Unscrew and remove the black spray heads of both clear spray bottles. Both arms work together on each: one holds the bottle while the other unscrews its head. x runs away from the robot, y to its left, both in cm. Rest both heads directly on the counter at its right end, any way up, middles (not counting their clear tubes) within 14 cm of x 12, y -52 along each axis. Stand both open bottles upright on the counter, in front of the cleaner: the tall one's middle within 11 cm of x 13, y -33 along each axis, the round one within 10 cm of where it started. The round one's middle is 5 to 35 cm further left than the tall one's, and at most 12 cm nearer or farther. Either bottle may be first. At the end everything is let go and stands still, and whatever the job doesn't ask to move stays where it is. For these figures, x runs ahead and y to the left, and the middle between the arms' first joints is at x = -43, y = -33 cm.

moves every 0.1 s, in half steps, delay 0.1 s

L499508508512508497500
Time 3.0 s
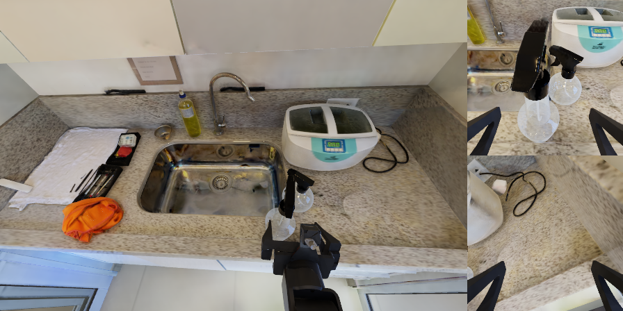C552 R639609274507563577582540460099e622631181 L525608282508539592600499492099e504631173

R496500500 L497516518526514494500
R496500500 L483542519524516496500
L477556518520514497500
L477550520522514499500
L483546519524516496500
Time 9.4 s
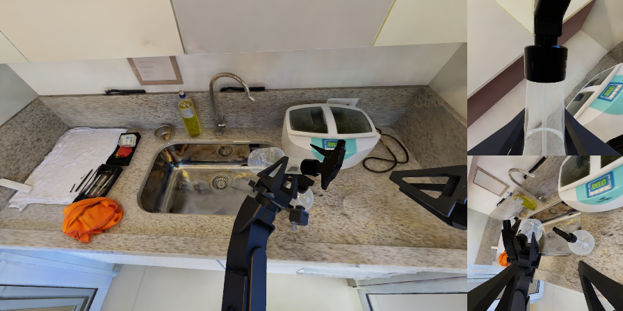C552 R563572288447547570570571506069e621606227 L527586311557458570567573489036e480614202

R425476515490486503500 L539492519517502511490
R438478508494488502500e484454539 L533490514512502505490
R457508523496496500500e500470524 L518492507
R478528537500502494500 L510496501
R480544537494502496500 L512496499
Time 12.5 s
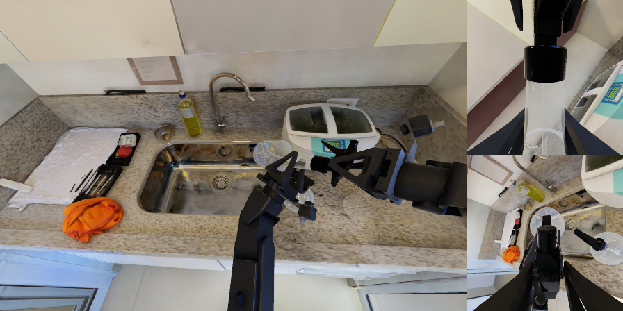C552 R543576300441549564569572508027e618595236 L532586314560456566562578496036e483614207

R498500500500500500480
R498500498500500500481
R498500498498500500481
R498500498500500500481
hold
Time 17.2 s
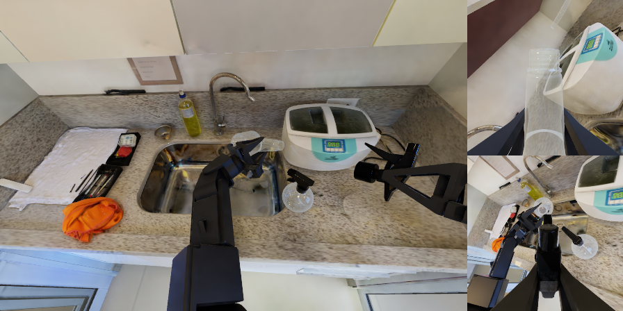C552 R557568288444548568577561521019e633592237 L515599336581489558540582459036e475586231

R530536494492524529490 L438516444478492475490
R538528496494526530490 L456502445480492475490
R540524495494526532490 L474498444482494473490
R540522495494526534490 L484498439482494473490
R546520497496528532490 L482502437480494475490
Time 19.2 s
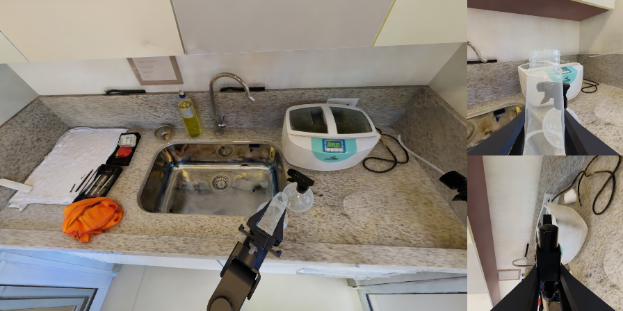C552 R614592292490522597520596481019e624629191 L520609292556484581582506444036e482622179

R528538532497510512490e512500499 L561490480497498492490
R549554539493512509490 L584492472495502488490
R544542529492512505490 L564496474497504492490
R526536534494508506490 L561496482
R527536544499508508490e513494517 L565494490
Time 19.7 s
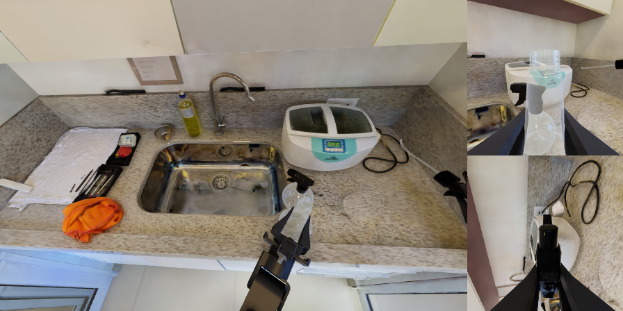C552 R621600298497524597512597477019e624629190 L532609289554484582583500445036e492627175

R536550554495512510490e517492521 L583492487
R528542536494508502490 L567490486
R526540536496508504490 L559490488
R521544543497508508490 L564492492
R525560552493512510490 L582490491
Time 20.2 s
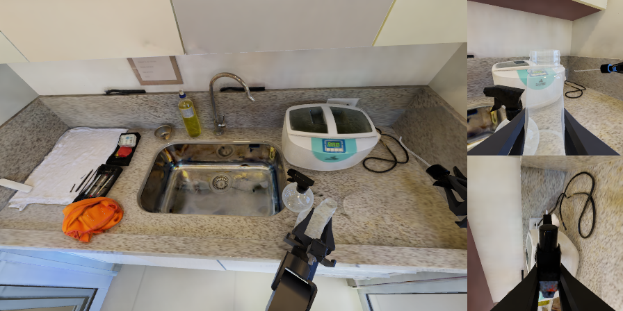C552 R628608307504524597507597475019e627628193 L545610289554485583584501446036e501630175

R512544537495508508490e513492519 L567488490
R502550532495506510490e511492515 L558488494
R508558536496508506490 L562492500
R511572543493512509490 L578490503
R500556530493508510490 L564490500502502494490
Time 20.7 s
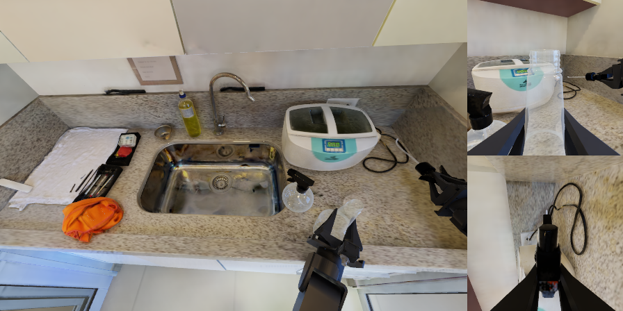C552 R633620317512527596501596473019e628626197 L560611288554485583584501446036e510632176

R489554519497502508490e507496508 L547506513
R481552513500498506490e512498501 L537520520e506498528
R487562511494496502490 L540526523e500496534
R497554508 L541518515
R495540508 L525518514
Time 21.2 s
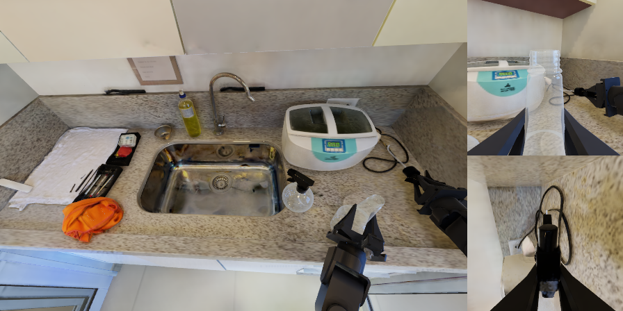C552 R634632321514529595497596471019e630625199 L572613291554483583584499445036e516632181

R494530506 L519514513
R496522506e516496505 L518512507
R498516506e520496505 L514510503e491496513
R498514506 L510512501e485496511
R494512506 L508514499
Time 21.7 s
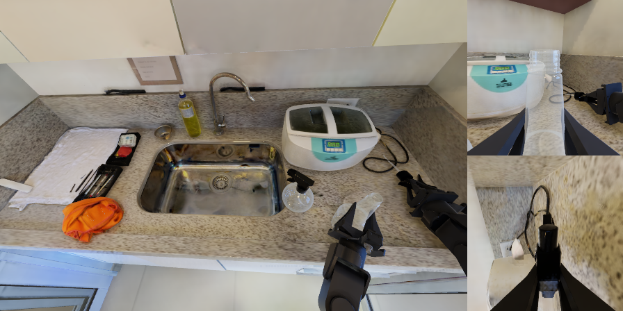C552 R635638322514530594496595471019e632625199 L575616294553483583584498446036e517632184

R488512507 L496518504
R488510507 L496514502
R490506505 L498506502
R490500505e508496505 L498504500
R490496505e508496505 L498504500
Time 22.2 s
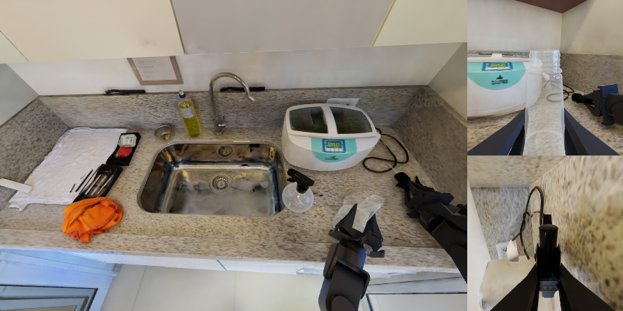C552 R634641322514530594496595470019e633624200 L576619294553482583584498445036e516631185

R492496505 L498504500
R494496504 L498504500
R492496505 L498504500
R492496505 L496504500
R494498502 L496504500
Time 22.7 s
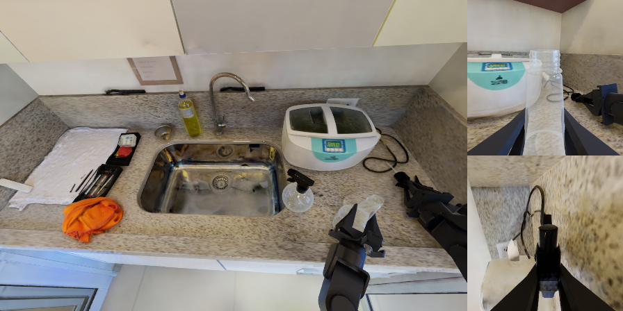C552 R634641322513530595496595470019e634624200 L576619294554482582584499445036e516631185

R494500500
R496500500
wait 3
R498500500500500500518 L500502500500500500526
R498500500500500500518 L500502500500500500526
R500500500500500500516 L500502500498500502524
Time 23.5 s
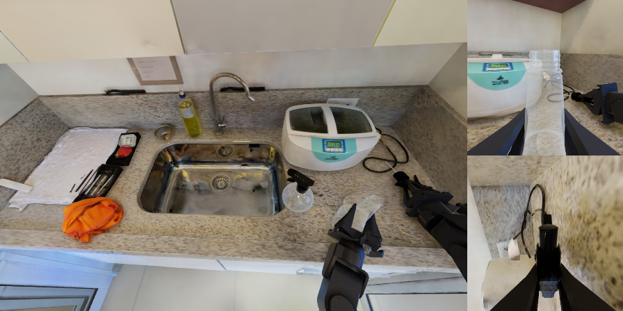C552 R634640322513530595496595471026e634624200 L575619294554483583584499445046e515631185

L500498500500502500506
L502492498
L500494500
L502494500
L502494500
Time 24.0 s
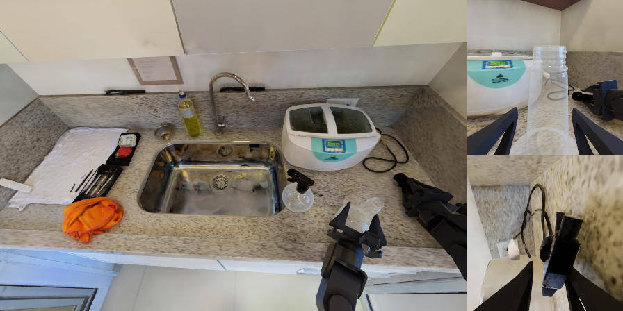C552 R634640322513530595496595471035e634624200 L575620294554483582583499445060e514631184

L502494500
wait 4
R496490472500500500513 L488500475500500500539
R492480444500500500513 L477500451500500500539
R489470427504500500508 L468502434500498500525
R482452437506496500500 L456512443496496502506
R477428453510490499500 L451504459496494502500
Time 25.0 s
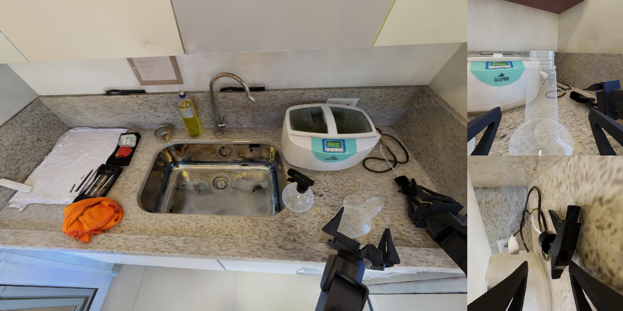C552 R633639313513532594496595468047e634627192 L572619286555483582583499444098e512632178

R476414464512488499500 L444496472498490502500
R478412471510490499500 L445502486494486502500
R478418473508490497500 L447514493488482505500
R478418477508490497500e520498499 L448514501488480505500
R479418481508490497500 L448512501488480505500
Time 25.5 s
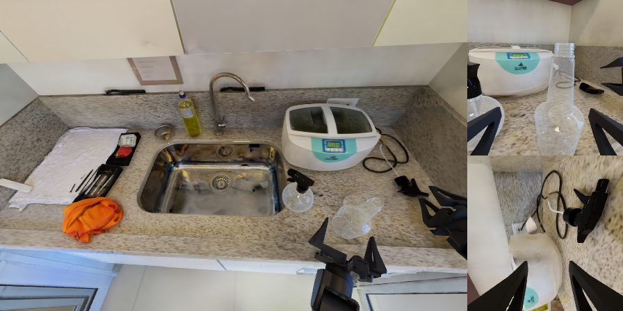C552 R626623306504529596497596472047e634629188 L561621283547491588588498453098e509632170

R479416485506492494500 L450516503488480505500
R477412489506492496500 L450516503490478505500
R470404494510490495500 L454516509488478503500
R470410494508490497500 L461514513488480501500e510502497
R468422494506492498500 L465510514490482501500e506502504
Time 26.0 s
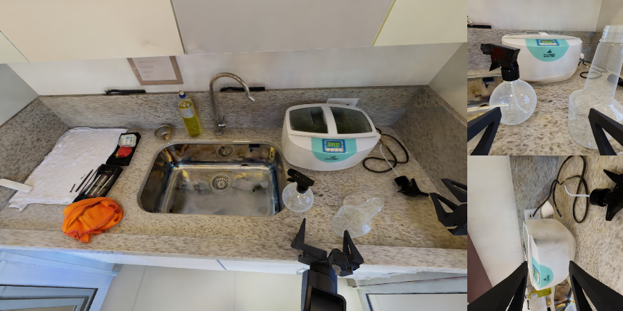C552 R619608303497529596502596471047e635627192 L549625286531502595595499469098e509632167

R480440497508496497500 L479506509494490502500
R478450497506494500500 L481502515496490502500
R478462495 L477504520494488502500
R478454497506496500500 L477504520494490500500
R476456498506494500500 L485506515496492500500
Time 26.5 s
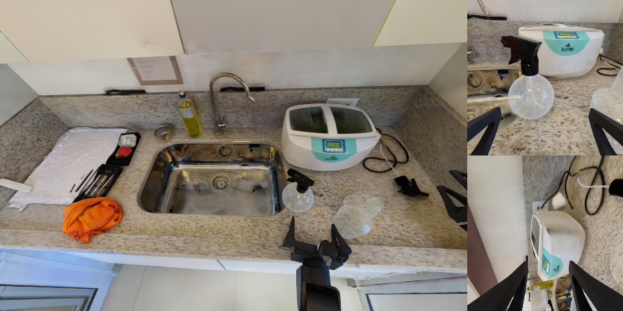C552 R615598302494528596505596473047e636625198 L543626289522508597597499478098e510632169

R480468495 L489510511496492500500
R484472497 L491512509494492500500
R484474497 L493512509494494500500
R482474497504496502500e503492514 L493508509496494498500e499500508
R484472497e507492514 L491510509496494500500e497500508
